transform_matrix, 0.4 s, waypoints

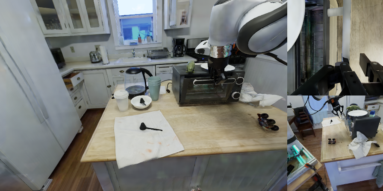R 518 -125 184, 8 -39 -92, -75 58 -32, 26. Camera 316 473 417, 71 -53 -46, -63 -77 -7
matrix: -0.654 -0.752 0.084 0.518 -0.716 0.579 -0.389 -0.125 0.244 -0.315 -0.917 0.184; gripper: 0.026

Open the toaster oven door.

matrix: -0.731 -0.662 0.168 0.473 -0.628 0.555 -0.545 -0.091 0.267 -0.504 -0.821 0.147
